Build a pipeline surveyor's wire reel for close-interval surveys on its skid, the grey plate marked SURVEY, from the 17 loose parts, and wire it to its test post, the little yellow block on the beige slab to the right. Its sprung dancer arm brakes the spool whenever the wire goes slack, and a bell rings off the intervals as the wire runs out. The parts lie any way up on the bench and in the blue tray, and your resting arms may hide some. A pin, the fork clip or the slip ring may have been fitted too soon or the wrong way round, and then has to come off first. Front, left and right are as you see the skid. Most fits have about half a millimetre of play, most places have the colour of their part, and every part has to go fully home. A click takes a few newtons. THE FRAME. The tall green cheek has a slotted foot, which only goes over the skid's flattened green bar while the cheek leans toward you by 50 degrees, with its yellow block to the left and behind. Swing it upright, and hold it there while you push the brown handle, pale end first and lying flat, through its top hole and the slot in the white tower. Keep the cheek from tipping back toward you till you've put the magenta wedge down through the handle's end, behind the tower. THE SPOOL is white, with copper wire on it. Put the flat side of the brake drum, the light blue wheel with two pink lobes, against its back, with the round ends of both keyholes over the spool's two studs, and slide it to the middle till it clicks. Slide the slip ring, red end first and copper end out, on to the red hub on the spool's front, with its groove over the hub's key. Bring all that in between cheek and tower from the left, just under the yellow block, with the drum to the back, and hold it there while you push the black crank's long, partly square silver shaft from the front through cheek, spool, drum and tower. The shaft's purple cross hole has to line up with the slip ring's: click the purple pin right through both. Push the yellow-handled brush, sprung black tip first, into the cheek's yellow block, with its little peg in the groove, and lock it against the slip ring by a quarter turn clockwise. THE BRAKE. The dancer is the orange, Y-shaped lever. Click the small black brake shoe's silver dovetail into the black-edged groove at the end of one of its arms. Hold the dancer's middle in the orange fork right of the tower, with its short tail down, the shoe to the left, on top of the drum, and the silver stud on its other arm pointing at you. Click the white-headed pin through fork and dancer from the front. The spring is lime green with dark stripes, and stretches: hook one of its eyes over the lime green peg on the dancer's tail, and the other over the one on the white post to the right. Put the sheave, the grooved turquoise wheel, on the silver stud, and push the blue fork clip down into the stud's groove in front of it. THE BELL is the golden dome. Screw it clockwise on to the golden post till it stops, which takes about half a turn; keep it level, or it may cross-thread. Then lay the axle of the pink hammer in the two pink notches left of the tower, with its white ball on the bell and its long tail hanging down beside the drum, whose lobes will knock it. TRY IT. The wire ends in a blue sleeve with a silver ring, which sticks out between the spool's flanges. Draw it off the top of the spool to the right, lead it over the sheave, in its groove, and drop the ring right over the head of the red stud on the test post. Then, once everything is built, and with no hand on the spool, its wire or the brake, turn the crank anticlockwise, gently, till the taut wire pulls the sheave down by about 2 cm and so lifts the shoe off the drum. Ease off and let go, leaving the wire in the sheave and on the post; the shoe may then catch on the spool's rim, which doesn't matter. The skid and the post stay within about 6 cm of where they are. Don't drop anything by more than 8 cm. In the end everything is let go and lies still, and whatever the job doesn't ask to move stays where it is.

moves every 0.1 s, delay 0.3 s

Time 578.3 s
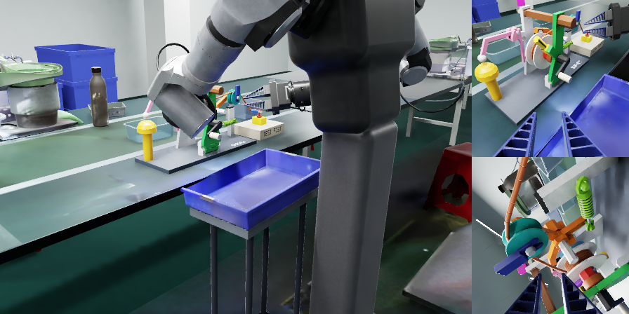C519 R510580622402518512509585448023e641544606 L476569524499527596600497501029e510501424

L495521528501484480500e501531505
L499522533502484477500e500534508
L504522537502485476500e498536511
L511521540502486475500e497536514
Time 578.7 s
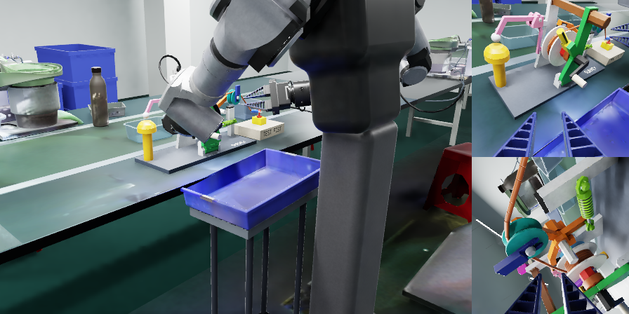C519 R510580622402518512509585448023e641544606 L472577532485530594594475523029e510510426

L518519542501488474500e496536517
L525517541501491475500e494533519
L527513539500493478500e494531520
L529511535500494480500e494527520
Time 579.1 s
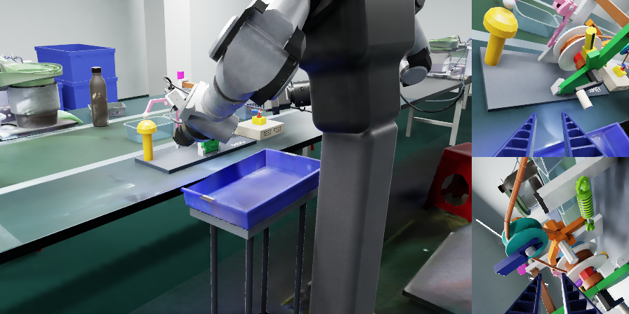C519 R510580622402518512509585448023e641544606 L474586545477535591574446540029e510523430

L527506530500497484500e494521518
L523505522499499488500e495515514
L514502513499499493500e497509508
L506500505e499503503
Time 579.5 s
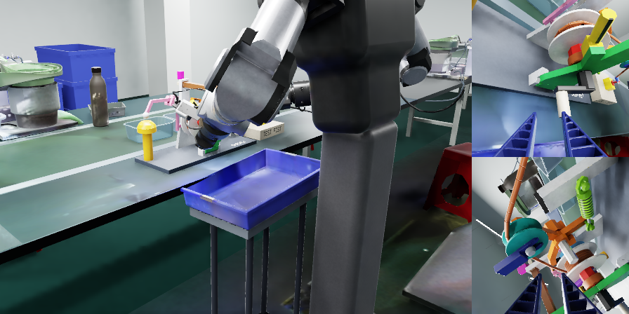C519 R510580622402518512509585448023e641544606 L485592560479543588549427547029e507534437

L502499501
hold
hold
hold
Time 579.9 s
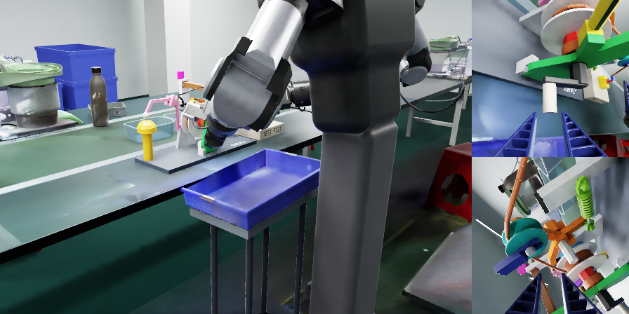C519 R510580622402518512509585448023e641544606 L489593565482545587542423548029e506538441

hold
L500502503
L499504506
L498504507
L499504505
L499503505501500500505
L499503505501500500505
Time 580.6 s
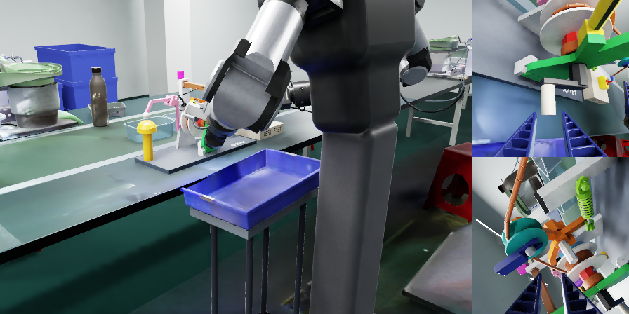C519 R510580622402518512509585448023e641544606 L489594567482545587542423548029e506539442

L499503505
L499503504
L499502504
L499502504
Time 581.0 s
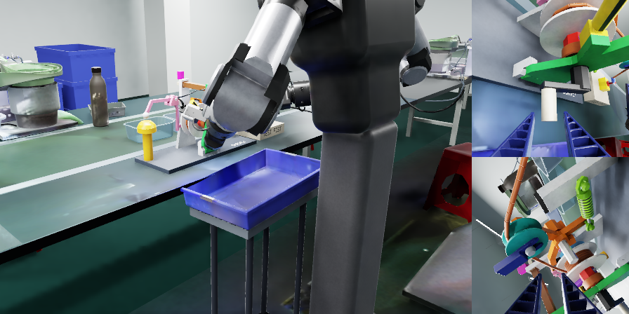C519 R510580622402518512509585448023e641544606 L489595568482544588542423548034e506541444

L500502503
L500502502
L499502503
L499502503
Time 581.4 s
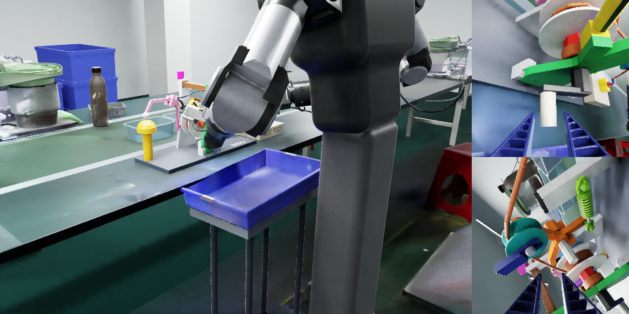C519 R510580622402518512509585448023e641544606 L489595570482544588542423548034e505542445

L499502503
L500502503
L499503503
L499503503
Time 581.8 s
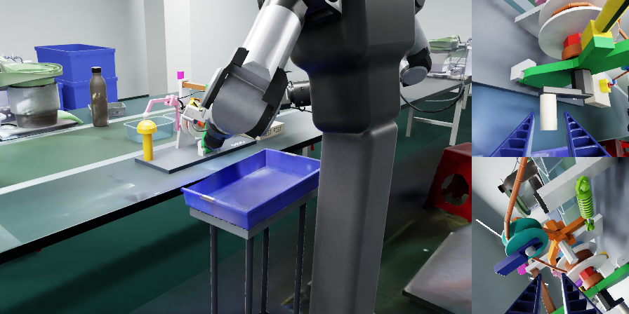C519 R510580622402518512509585448023e641544606 L488596571482544588542423548034e505543446

L499502503
L500501503
L500501501499500500466
L501501500499500500466
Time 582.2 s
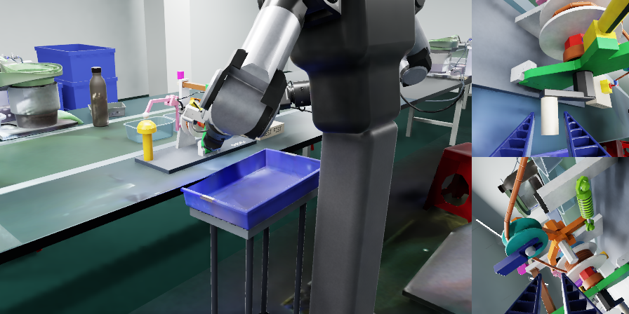C519 R510580622402518512509585448023e641544606 L488597572482544588542423548034e505544447

L501500501500500500480
L501500501500500500484
L501500500500500500484
L500500500500500500484
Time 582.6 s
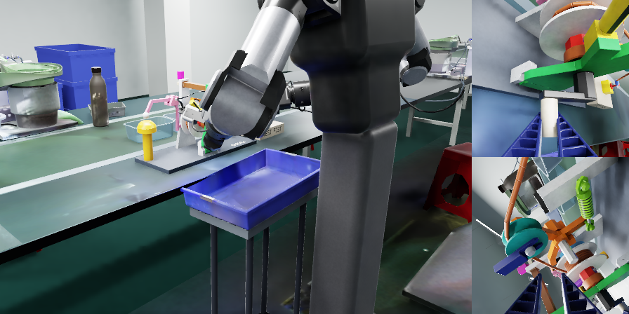C519 R510580622402518512509585448023e641544606 L488597572482545587542423548017e505544447

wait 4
L501501501
L501503502
L501503501
L501503501
L501503502
L502503502
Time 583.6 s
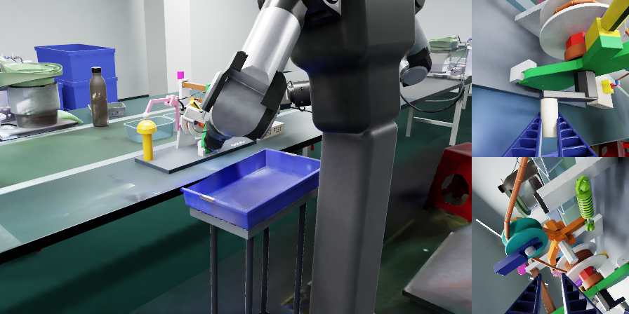C519 R510580622402518512509585448023e641544606 L488598573482545587542423548017e505545448

L501502501
L501502501
L501503502
L502503502
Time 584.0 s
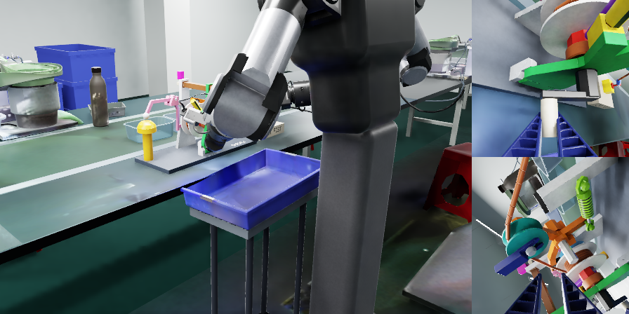C519 R510580622402518512509585448023e641544606 L489598573482545587542423548017e506545449

L501502501
L501502501
L502503502
L502503502
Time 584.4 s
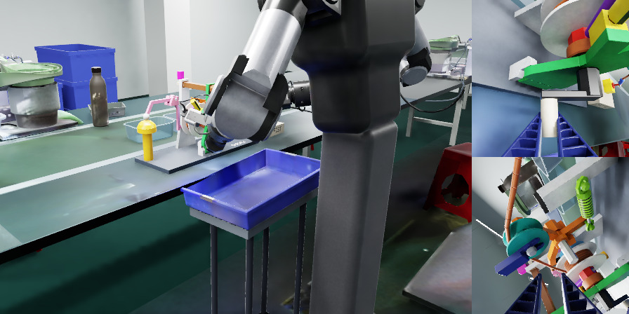C519 R510580622402518512509585448023e641544606 L489599574482545587542423548017e506546449

L502502501
L501502501
hold
hold
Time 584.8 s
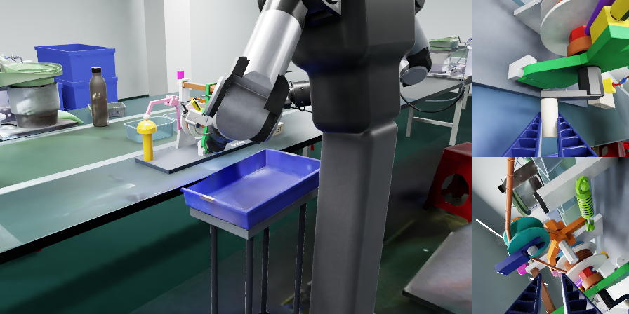C519 R510580622402518512509585448023e641544606 L490600574482545587542423548017e507547450

hold
hold
hold
hold
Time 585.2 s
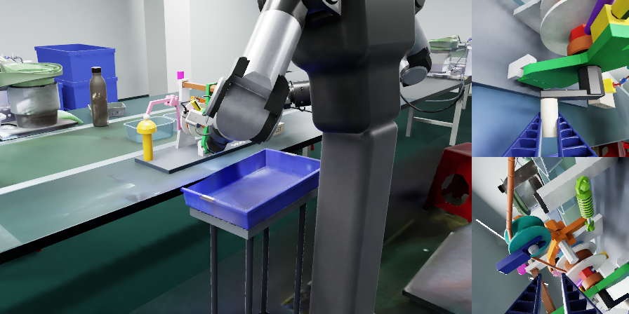C519 R510580622402518512509585448023e641544606 L490600575482545587542423548017e507547450

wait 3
L501501501
L502501502
L502501502
L502501502
L502501502
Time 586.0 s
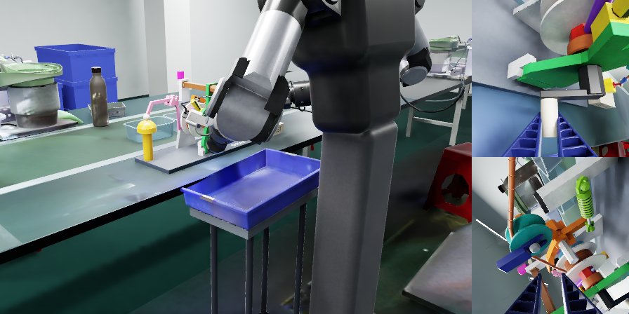C519 R510580622402518512509585448023e641544606 L490600575482545587542423548017e507547450

L502501503
L502501502
hold
hold
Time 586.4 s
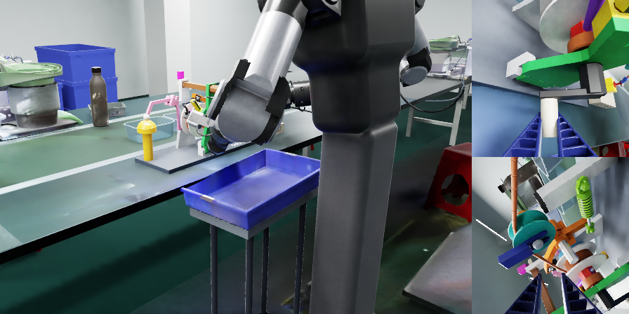C519 R510580622402518512509585448023e641544606 L491601576482545587542423548017e507548451

hold
L501500501
L502501502
L501501502
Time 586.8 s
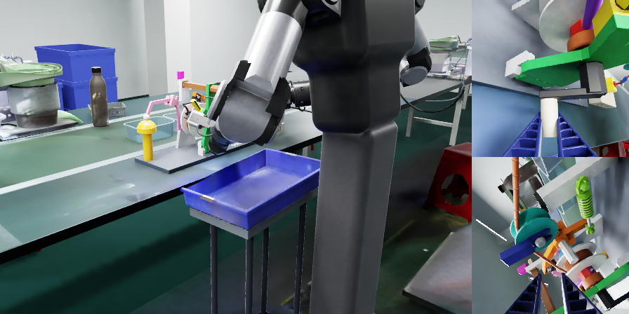C519 R510580622402518512509585448023e641544606 L491601576482545587542423548017e508549451

hold
hold
hold
hold
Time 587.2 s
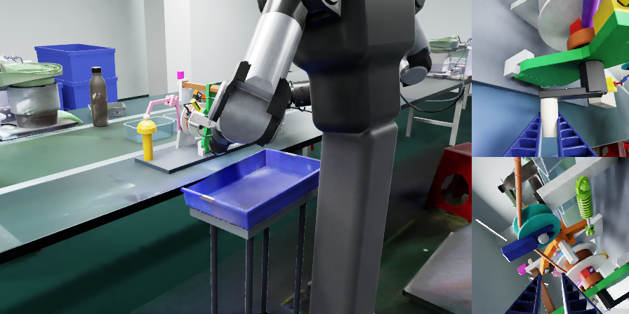C519 R510580622402518512509585448023e641544606 L491601576482545587542423548017e508549451

L499499498
L498498497
L497498497
L496497497
L496496496
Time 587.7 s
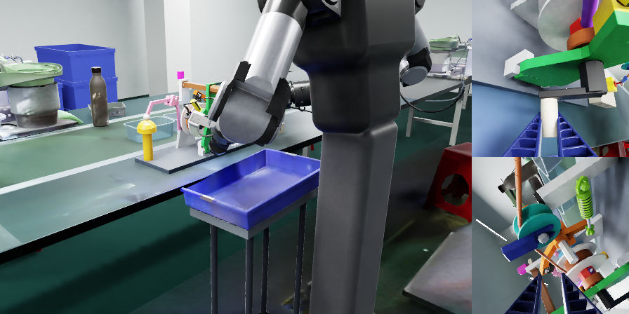C519 R510580622402518512509585448023e641544606 L491601576482545587542423548017e508549451

L495495495
L495495495
L495495496
L495495496
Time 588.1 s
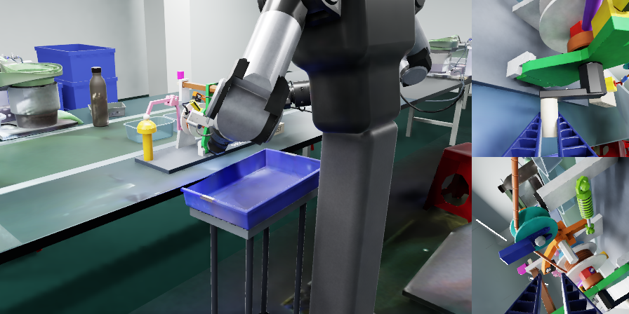C519 R510580622402518512509585448023e641544606 L490600575482545587542423548017e507547450

L496496497
L497497499
L498498499
L498499499
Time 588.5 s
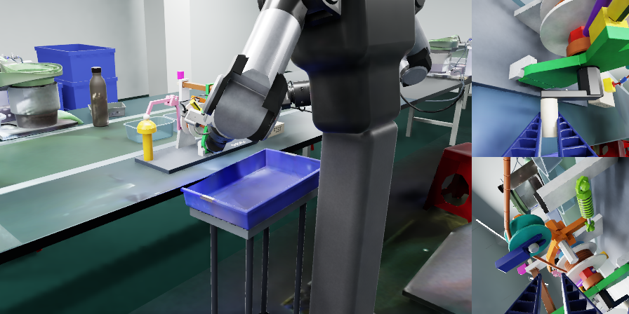C519 R510580622402518512509585448023e641544606 L489599574482545587542423548017e506546449

L498499500
L498499500
L498499500
L498499500
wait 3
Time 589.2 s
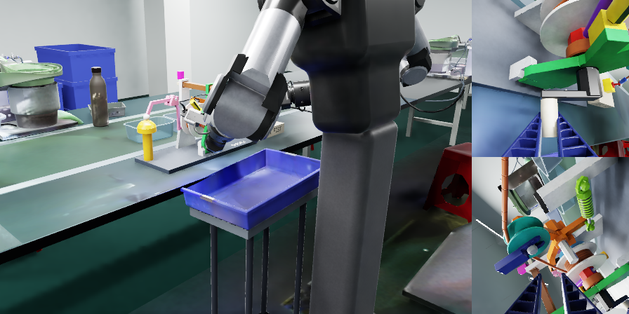C519 R510580622402518512509585448023e641544606 L489599573482545587542423548017e506546449

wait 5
L500500500500500500514
L500500500500500500514
L500500500500500500511
hold
hold
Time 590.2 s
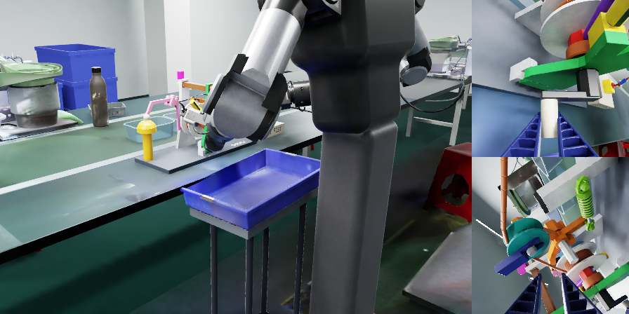C519 R510580622402518512509585448023e641544606 L488599573482545587542423548023e505546449

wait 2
L502499497
L503498495
L502497494
L500496495
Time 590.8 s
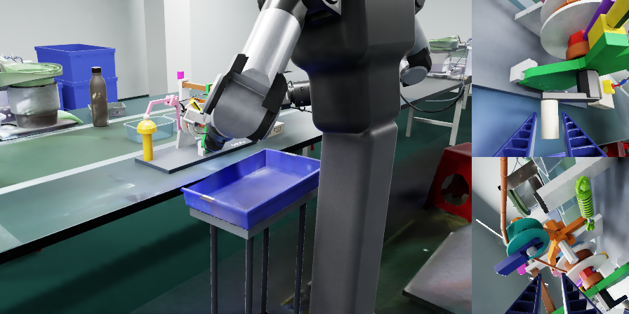C519 R510580622402518512509585448023e641544606 L489599573482545587542423548029e506545448

L500496496
L501496496
L501497497
L500497497
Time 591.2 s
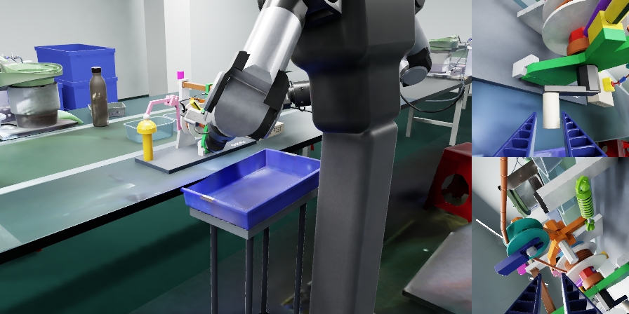C519 R510580622402518512509585448023e641544606 L489598571482545587542423549029e506544447

L500497497
L500497497
L501497498
L501497498
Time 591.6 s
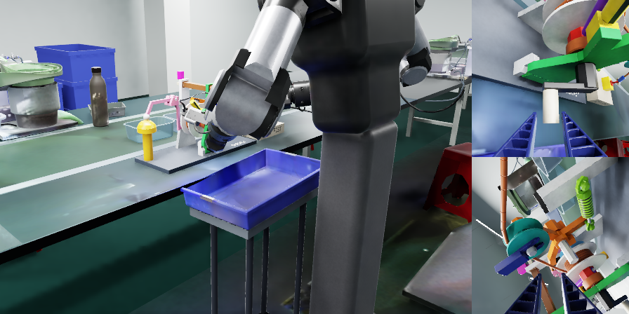C519 R510580622402518512509585448023e641544606 L490597569482545587542423549029e507543445

L500497497
L500497497
L500497497
L501497497
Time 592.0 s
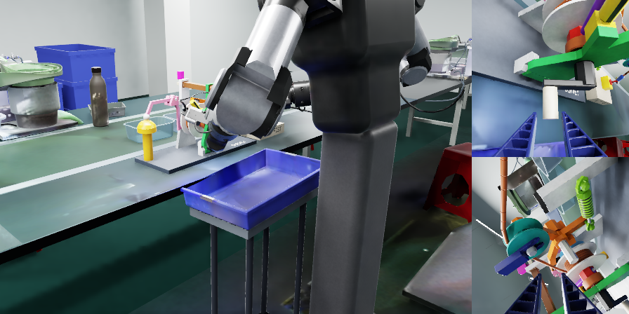C519 R510580622402518512509585448023e641544606 L490597568482545587542423549029e507542444

L500497497
L500497499
L500498500
hold
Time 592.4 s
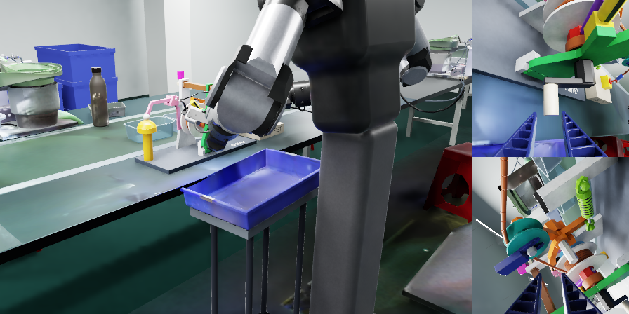C519 R510580622402518512509585448023e641544606 L490596567482545587542423549029e507541443

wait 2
R509499501e507497498
R529495503500501501500e524486493
R550489502e540473489
R557485496e545463487
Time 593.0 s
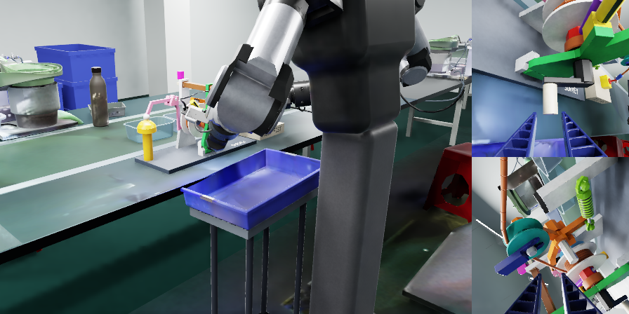C519 R511580622402518512509585448023e644541605 L490596567482545587542423548029e508541443

R549482490500500499500e538462488
R531486490e524472492
R512493495e510488497
R503498499
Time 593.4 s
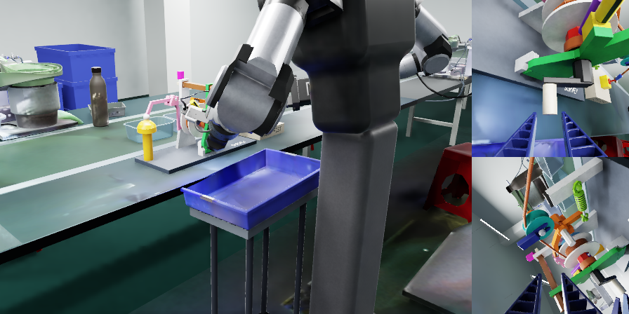C519 R531574620402518513508585448023e656533602 L490596567482545587542423548029e508541443

hold
hold
hold
hold
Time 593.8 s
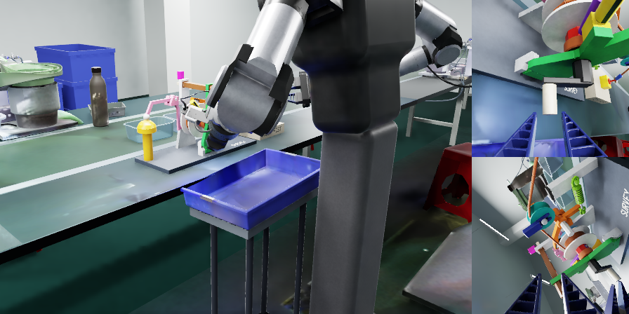C519 R535573619402518513509585448023e660527600 L490596567482545587542423548029e508541442

hold
L497499498500500501500e499498498
L490498491501501505500e501493494
L481496482501502510500e503487487
L473495471500502515500e505481482
L469491464500504519500e506475479
L470488459499506522500e506470478
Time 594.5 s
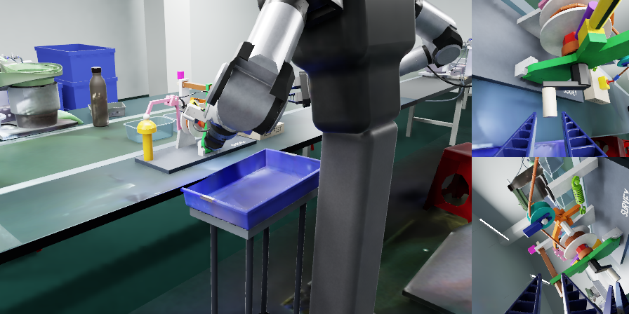C519 R535572619402518513509585448023e661527600 L488594565481542588547425546029e508539441

L473484456499508524500e506466478
L479480455498511526500e505463480
L485478455498513526500e503460482
L493476460498515524500e502461486
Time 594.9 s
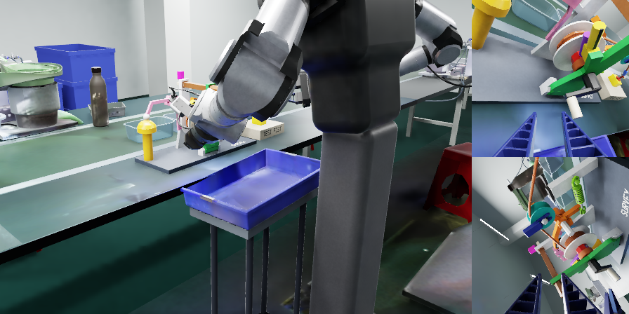C519 R535572619402518513509585448023e661527600 L476588551476535591570442541029e510528432

L499476464498516522500e500462490
L505477469498516521500e498465493
L508481474498515518500e498469496
L509484480499513513500e497475498
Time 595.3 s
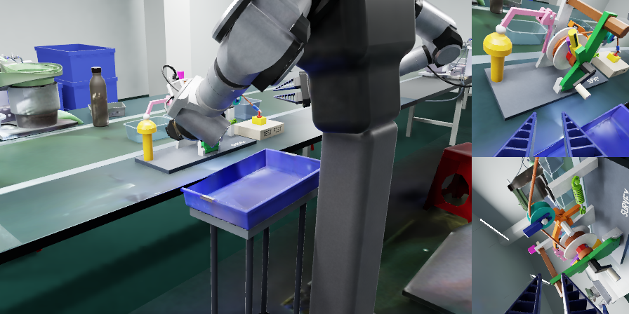C519 R535572619402518513509585448023e661527600 L472578534484528595593473523029e511513426

L508488486499511510500e497482500
L505494491499506506500e498489500
L501498496500502502500e499496500
hold
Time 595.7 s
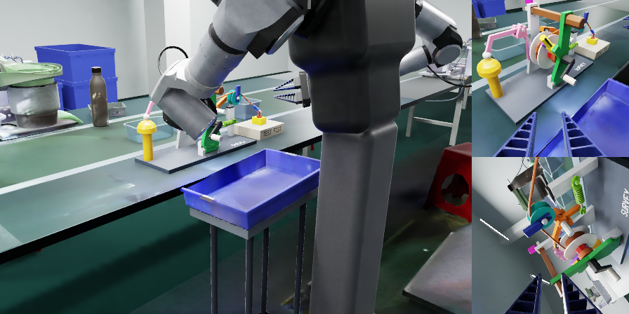C519 R535572619402518513509585448023e661527600 L476569525498527596600496503029e510501424

hold
hold
hold
R497505509500501498500e497502504
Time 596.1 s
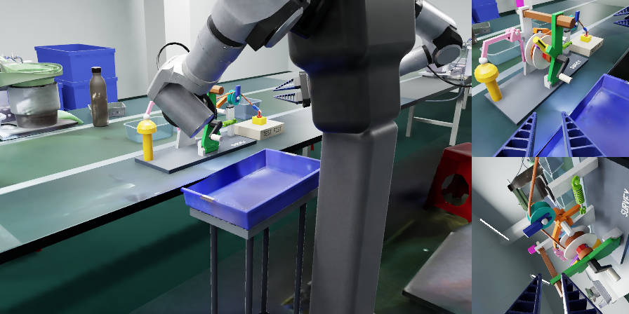C519 R535572619402518513509585448023e660528601 L477568523501527596600500499029e510499424

R492518531499506494500e490509508
R487530555497513489500e482517511
R485534567495516487500e475522513
R485531564493515488500e472521514
R487525552493513490500e474518512
R491515530495508493500e482512507
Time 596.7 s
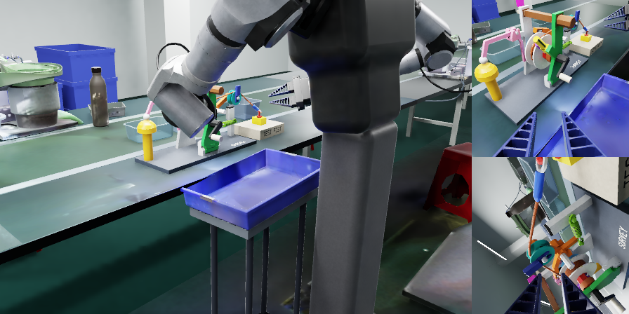C519 R531584638409533526512581442023e654532604 L477568523501527596600500499029e510499424

R496505512498503498500e492505503
R498501503
hold
hold
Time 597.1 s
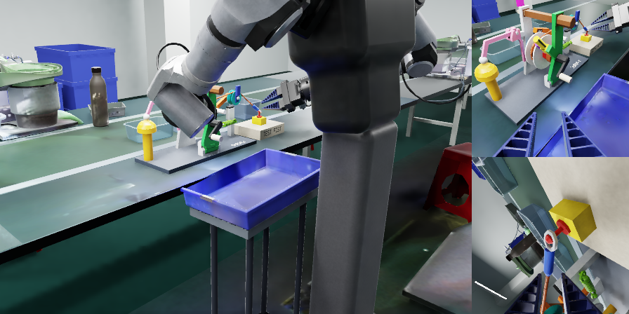C519 R527590652417543534513575435023e647538608 L477568523501527596600500499029e510499424

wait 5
R497502501498501502500
R494503503496502504500
R493504503495502505500
R495502502497501503500
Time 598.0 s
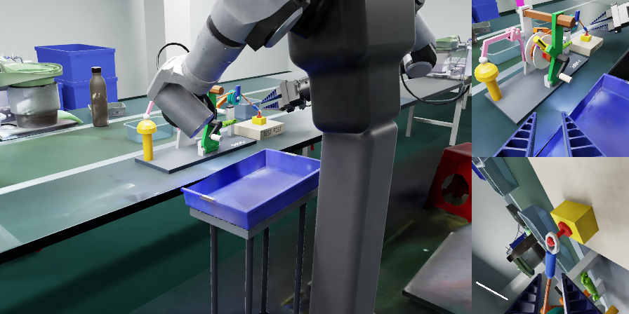C519 R527591652416543534512575435023e646538608 L477568523501527596600500499029e510499424

R496502502
R495502503499501501500
R494502502
R495502502
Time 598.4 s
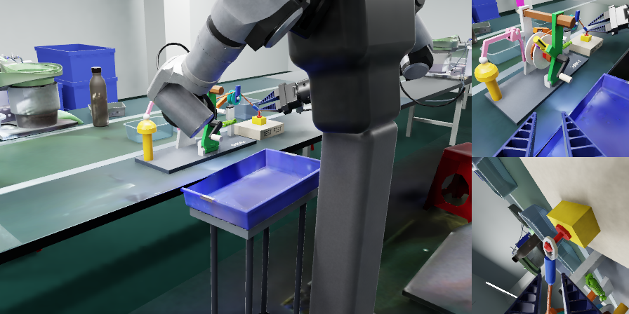C519 R524592654415541534507572431023e644540609 L477568523501527596600500499029e510499424

R496501502
R497501502
R496501501
R496502501
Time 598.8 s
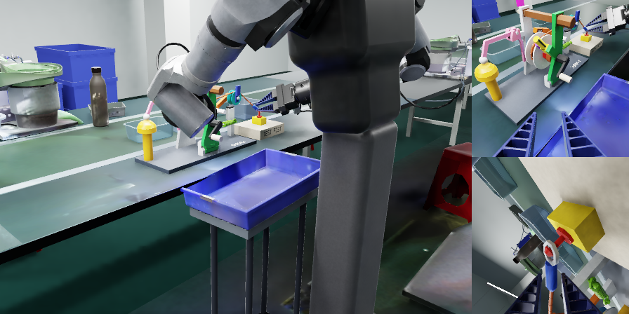C519 R522593654415540534506572430023e642541609 L477568523501527596600500499029e510499424

R497501501
R497501501
R497501501
R497501501
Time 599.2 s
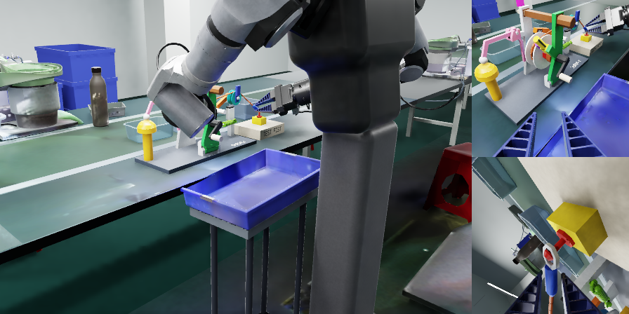C519 R521594655415541534506571430023e640542610 L477568523501527596600500499029e510499424

R497501502
R498500501500500501478
R499500500500500501478
R500500500500500501489
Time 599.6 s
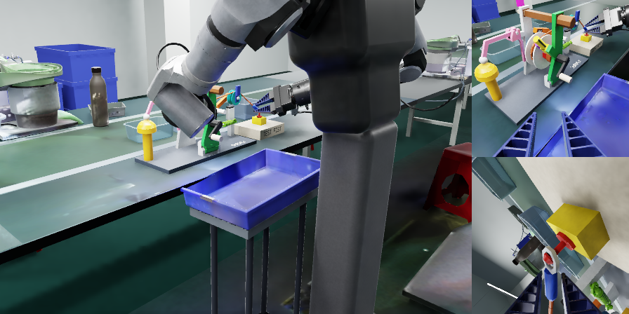C519 R520594655415541534506571430023e640542610 L477568523501527596600500499029e510499424

R500500500500500500490
R500500500500500500490
R500501500502500498490
R500502499504500496490
